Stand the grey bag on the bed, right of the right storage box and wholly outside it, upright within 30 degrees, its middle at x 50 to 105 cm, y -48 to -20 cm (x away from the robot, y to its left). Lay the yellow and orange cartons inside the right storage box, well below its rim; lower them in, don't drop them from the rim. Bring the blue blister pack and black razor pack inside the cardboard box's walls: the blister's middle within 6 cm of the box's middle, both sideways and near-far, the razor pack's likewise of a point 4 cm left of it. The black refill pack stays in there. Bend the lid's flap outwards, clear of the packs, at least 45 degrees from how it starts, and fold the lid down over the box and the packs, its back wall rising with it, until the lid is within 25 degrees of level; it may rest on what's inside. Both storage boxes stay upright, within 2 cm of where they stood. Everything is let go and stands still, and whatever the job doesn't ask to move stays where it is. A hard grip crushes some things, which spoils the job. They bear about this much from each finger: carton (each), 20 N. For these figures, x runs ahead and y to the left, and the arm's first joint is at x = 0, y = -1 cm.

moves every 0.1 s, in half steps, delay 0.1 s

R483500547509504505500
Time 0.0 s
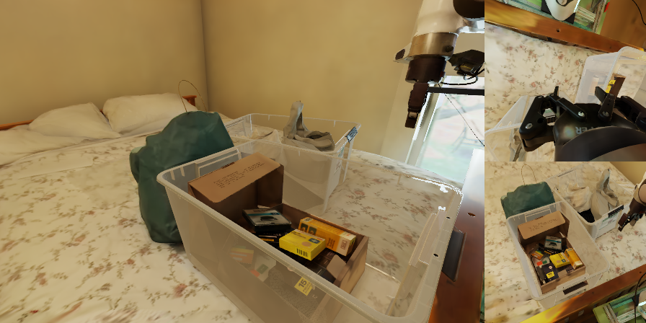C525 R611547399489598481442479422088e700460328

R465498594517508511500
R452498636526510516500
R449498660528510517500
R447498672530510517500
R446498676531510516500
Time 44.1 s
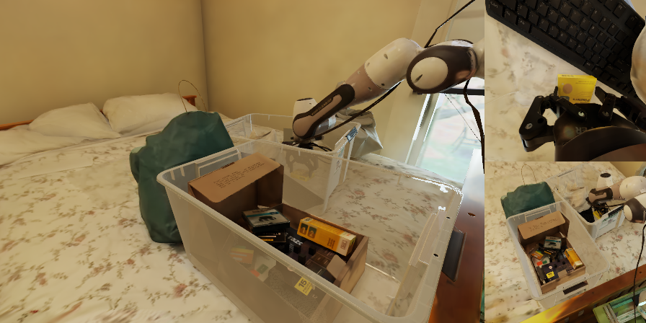C525 R568630491506600498419505559089e625506405

R503500497
hold
hold
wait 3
R500452500
R500402500
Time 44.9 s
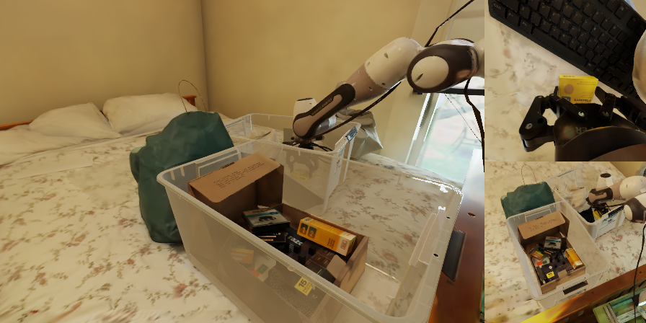C525 R569630490506600498419506559089e625505405

R501358498
R507334494
R510328489500500500491
R514336484501500498491
R517342483501500498488
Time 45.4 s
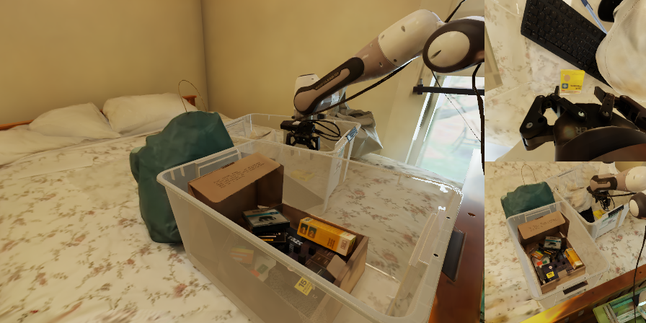C525 R567601490505600497420505559079e629492399

R516348485503500497495
R516350487503500497491
R514350490503500497495
R512354490504500495491
R510354491504500495494
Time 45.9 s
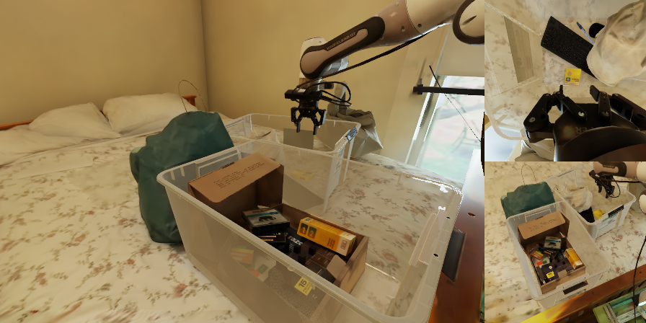C525 R569571485503600496419505559068e635479392

R504368482506500496490
R499382474507502494495
R493406455506486496500
R490424441504472495500
R486450418503458497500
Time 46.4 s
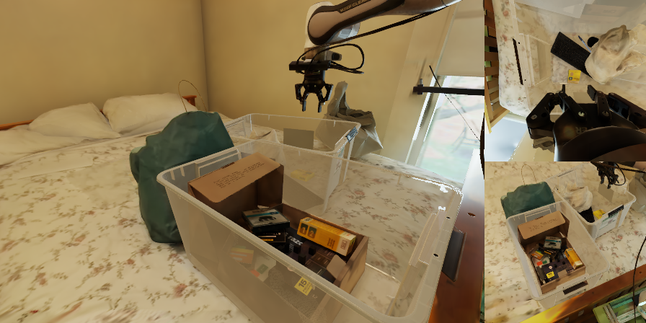C525 R568549476504600496416505555058e640471384

R486470399503450497500
R484488381503444499500
R484496370503442499500
R483500366504442501500
R480502369505442504500
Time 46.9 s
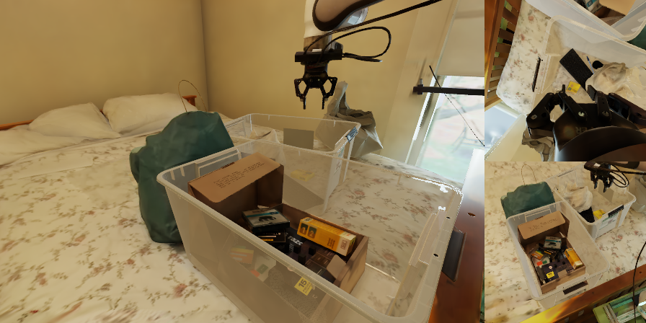C525 R563545452506600493403508524058e646464374

R479502371507442505500
R480502375506442507500
R477502377506442507500
R477500378506442507500
R472500379508442507500
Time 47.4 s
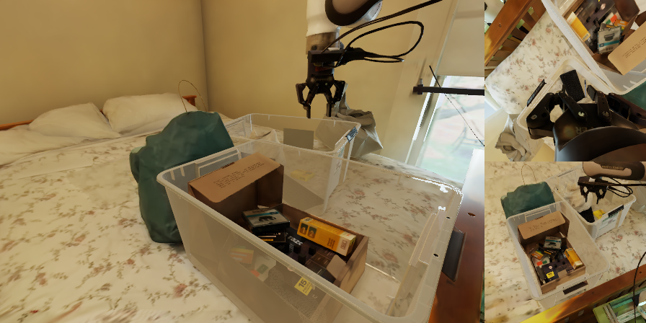C525 R559545426507599492401506492058e653458364

R470500380507442509500
R468498379505442508500
R466498379505442510500
R463500382505444510500
R460502383502444511500
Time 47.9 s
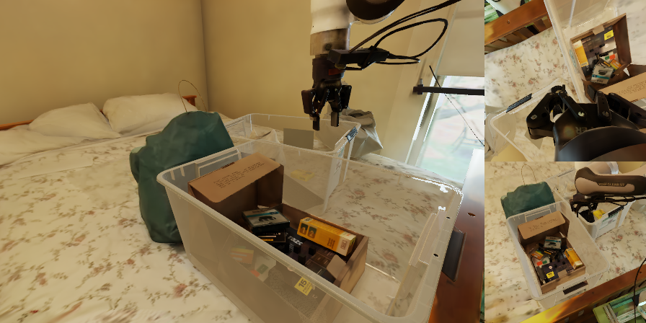C525 R555545396509599494412505454058e659455355

R461516392500444511500
R462528401500444511500
R467550417498456510500
R468568431498470510500
R473586452498482510500
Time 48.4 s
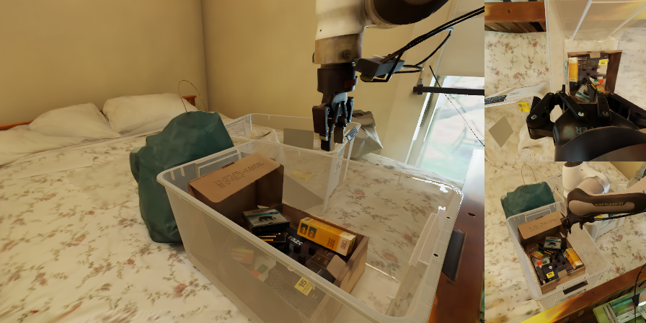C525 R553550376509599496429504430058e661455352

R476598468500490511500
R475608480501496509500
R474614488499498508500
R475618493499500508500
R472620496499500508500
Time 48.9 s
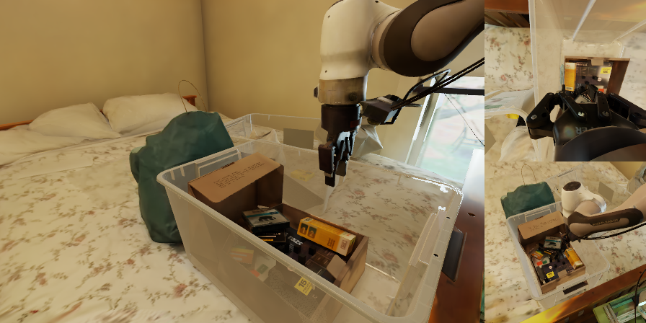C525 R555571369509600496433503426058e657456352

R472606496499500508500
R469592497501500509500
R467568498502500507500
R466548500502500507500
R464528504504500508500
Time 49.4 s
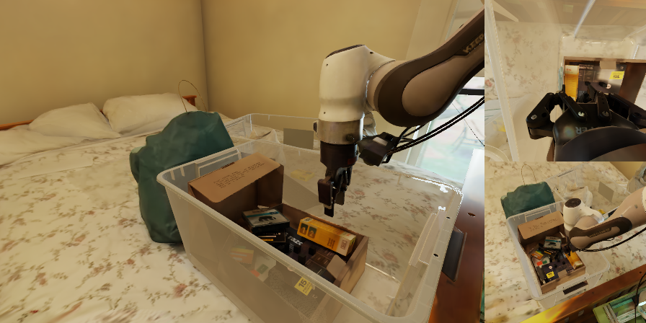C525 R556588367509599494433502426058e651457354

R462514505504502508500
R463506508504502508500
R463502508504502508500
R463502508504500508500
R463502508504500508500
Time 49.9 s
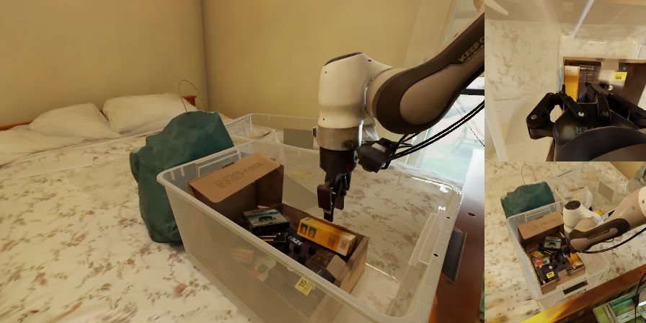C525 R556589367508599494433501426058e649458354

R467502507504500508500
R475502506
R483502505
R490500505
R497500503
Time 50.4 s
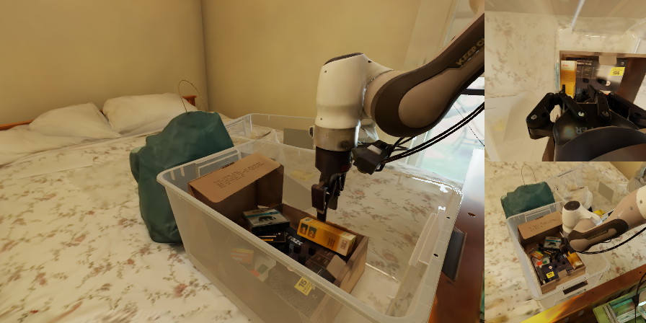C525 R552590368505600496433500426058e648458355

hold
hold
R504498501
R504498501
R504498501
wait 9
R502522501
R502544501
R502546501
R498558499
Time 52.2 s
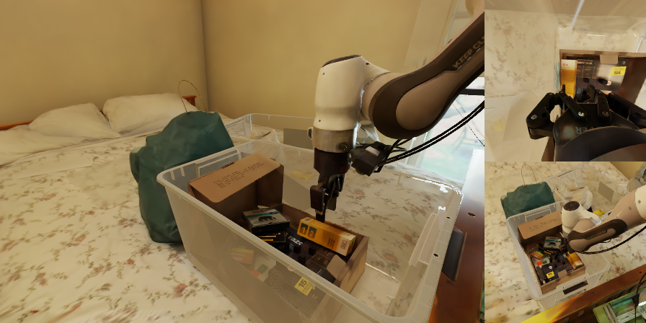C525 R552592368505600496433501426058e646459356

R494558500
R494552500
R494548500
R496544500
R496540500
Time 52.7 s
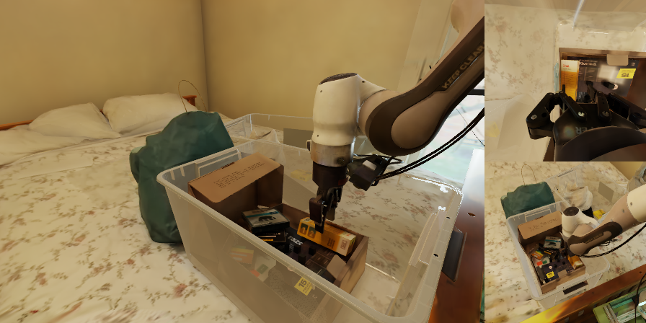C525 R552600368506600496434501425058e642461357

R495530502
R495528502
R497528503
R497530503
R497532503
